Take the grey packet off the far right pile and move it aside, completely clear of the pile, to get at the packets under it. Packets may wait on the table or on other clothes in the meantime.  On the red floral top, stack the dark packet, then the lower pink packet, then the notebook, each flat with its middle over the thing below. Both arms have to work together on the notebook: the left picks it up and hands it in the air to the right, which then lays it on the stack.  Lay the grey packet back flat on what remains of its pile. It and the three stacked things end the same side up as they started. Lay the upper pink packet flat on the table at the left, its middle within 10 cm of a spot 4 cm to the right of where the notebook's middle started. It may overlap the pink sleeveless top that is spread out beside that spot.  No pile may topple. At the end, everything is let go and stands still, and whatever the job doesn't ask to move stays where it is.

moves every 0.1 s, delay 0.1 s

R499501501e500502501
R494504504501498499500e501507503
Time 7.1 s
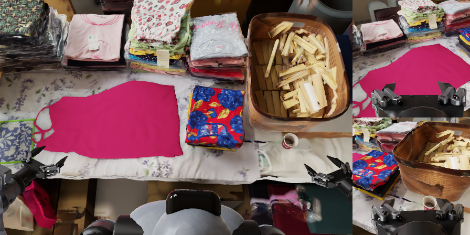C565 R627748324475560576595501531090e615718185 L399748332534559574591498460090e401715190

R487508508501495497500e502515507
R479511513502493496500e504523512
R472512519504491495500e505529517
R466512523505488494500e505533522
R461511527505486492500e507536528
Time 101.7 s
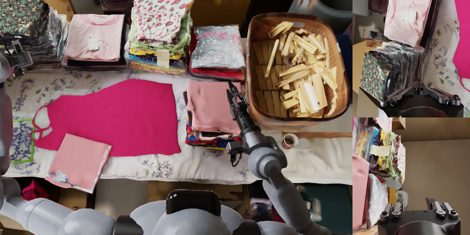C565 R549719382473507596499400507046e617763252 L358734416484578561529563428000e379714286

L420614488495469495500e519542511
L425626467492470496500e521542508
L439624452490474498500e520539503
L456604447490480499500e516532499
L477567461493488499500e511520499
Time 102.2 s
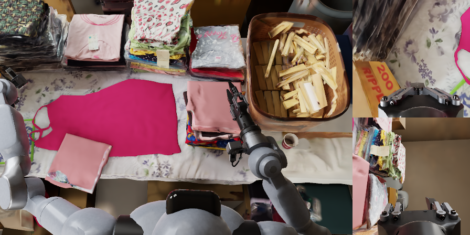C565 R549719382473507596499400507046e617763252 L321788404461583540563555445000e387732291

L491528483497495499500e505508500
L498506497
L501500502
L502501501
L502501501
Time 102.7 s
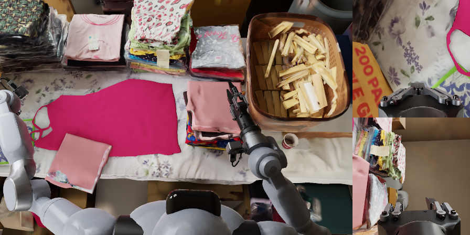C565 R549719382473507596499400507046e617763252 L317800397459585533567552448000e389737291

L502501501
L502501501
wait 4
L500506500
L500512500
L500517498
L500515497
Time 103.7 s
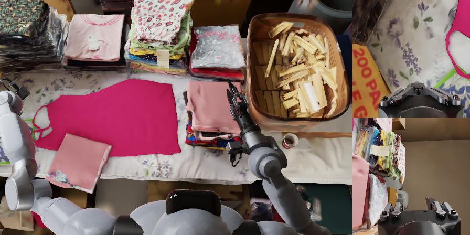C565 R549719382473507596499400507046e617763252 L317803398459585533567553448000e390738291

L500514498
L500515499
L500516498
L500514498
L500513495
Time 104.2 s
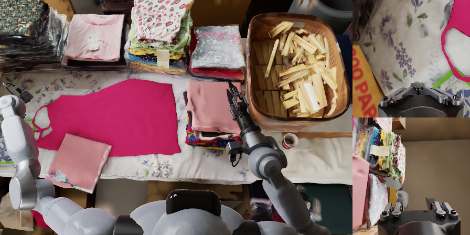C565 R549719382473507596499400507046e617763252 L317810397459585533567553448000e392740291

L501513492
L500511491
L500506490
L500502487
L499500488
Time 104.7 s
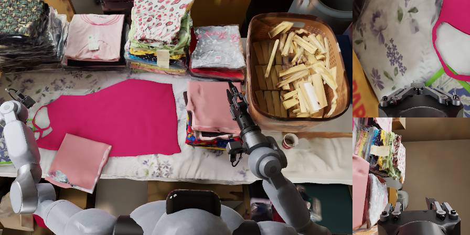C565 R549719382473507596499400507046e617763252 L318815394459585533567552448000e392742288

L499500487e499507488
L500501485e499508486
L501502487
L501503485
L500503482
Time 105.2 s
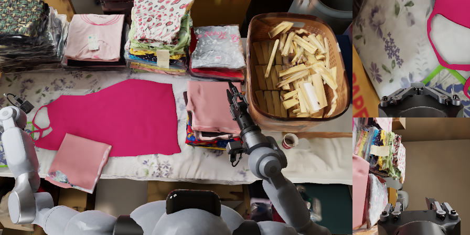C565 R549719382473507596499400507046e617763252 L318814389459585534567553448000e390745281

L500504484
L501505484
L501505482
L501505482
L501505482e502506488
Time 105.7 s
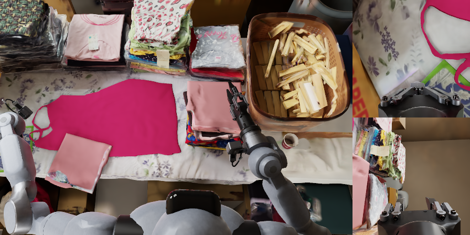C565 R549719382473507596499400507046e617763252 L317814383459584535566554448000e389746274

L501505482e502507487
L502505485
L503506484
L502506482
L501506483
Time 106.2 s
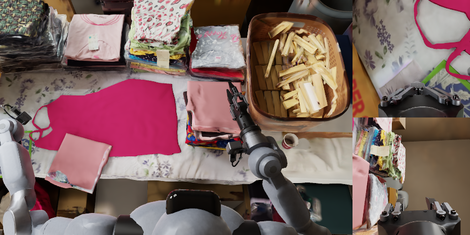C565 R549719382473507596499400507046e617763252 L318813377459584535566554448000e388747267

L501489487
L502472490e496496493
L500463481503503503514e497500469
L500461472508506507509
L501468458508507508512
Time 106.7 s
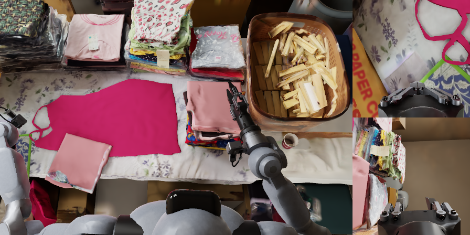C565 R549719382473507596499400507046e617763252 L318803369458583537564556448005e388747257

L503467457509508508506
L501467455510508509512
L501467454510508509509
L501467454509507508514
L500466455509507508510
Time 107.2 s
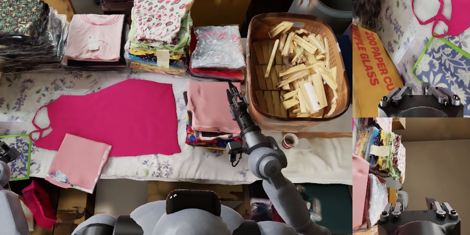C565 R549719382473507596499400507046e617763252 L319788347453568556547573450021e397751225

L500466455510508509514e538506456
L500467453510507508509e540505459
L500468453510506508513
L499466455509507509509
L499482471505504505506
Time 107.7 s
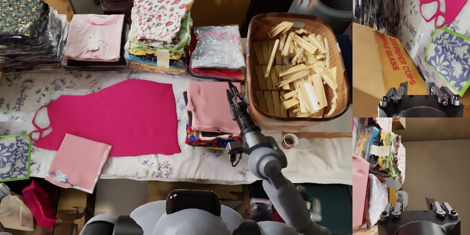C565 R549719382473507596499400507046e617763252 L320771326454550574528587459040e414752204

L497494489
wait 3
L500501501e500500501
L496504501502499500500e500501501
L492508502503499501500e501503502
L488515500504498502500e502504502
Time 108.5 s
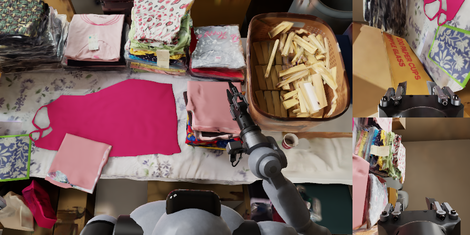C565 R549719382473507596499400507046e617763252 L318768321454544577524590463043e419752200

L486521499505498503500e504505502
L485528497505497503500e505506503
L486531496506497503500e505507504
L489534496507498503500e506507504
L493539495506499503500e506507504
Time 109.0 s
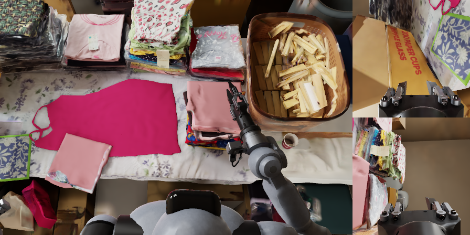C565 R549719382473507596499400507046e617763252 L311777321448531579518595474043e420754201

L498541494506500504500e506508505
L503541493506500504500e507508505
L508543492506500503500e507508505
L514541493506501504500e506508505
L518540492506502503500e506507505
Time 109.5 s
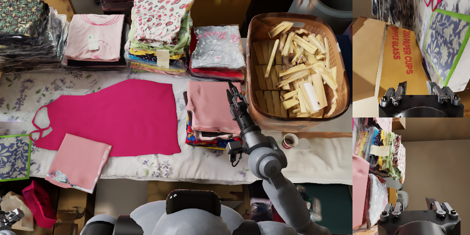C565 R549719382473507596499400507046e617763252 L312793319447516583509599487043e423758204

L521538492505503503500e506507505
L522534492504503502500e505507505
L523530493504503502500e505506505
L522525493504503501500e504505504
L519521494503503500500e504504503
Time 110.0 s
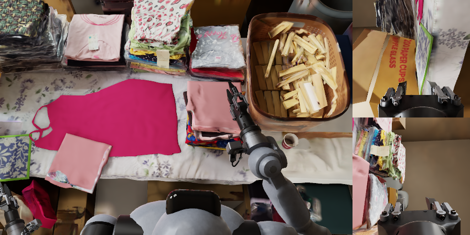C565 R549719382473507596499400507046e617763252 L323807316451504587502600497043e426761206

L514515495502502501500e503503502
L509510497e502502502
L504506499e502501500
L501502499
hold
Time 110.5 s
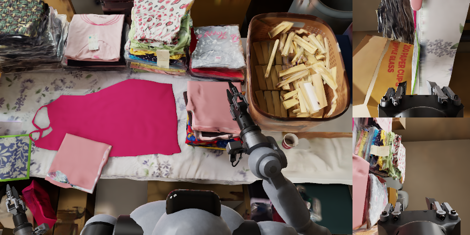C565 R549719382473507596499400507046e617763252 L328812315453501588501600500043e426762207

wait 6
L497501505
L495501511
L494500513
L493499513
L492501513
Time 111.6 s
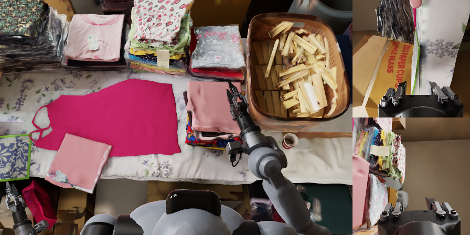C565 R549719382473507596499400507046e617763252 L326812318453501588501600500043e425763209

L493500513
L494500513500500499496
L493501513
L493500512
L496500507500500500460
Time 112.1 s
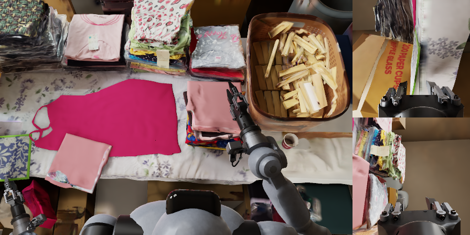C565 R549719382473507596499400507046e617763252 L323813324453501588502600500041e422764214

L499500502500500500460
L500500501500500500471
L500502500500500500486
L500502500500500500486
L500502500500500500486
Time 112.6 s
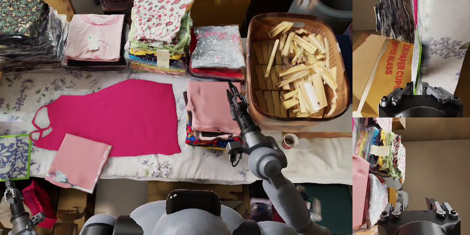C565 R549719382473507596499400507046e617763252 L322812325453500588502600501015e422765215

L496500496
L493499491
L491498488
L492484489
L495469493
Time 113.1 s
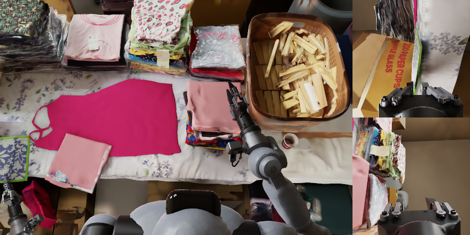C565 R549719382473507596499400507046e617763252 L320812323453501588502600500015e421763214

L506455502501503501490
L515449510502506501490
L522446516502508501490
L526446518502509501490
L518464512502506501490
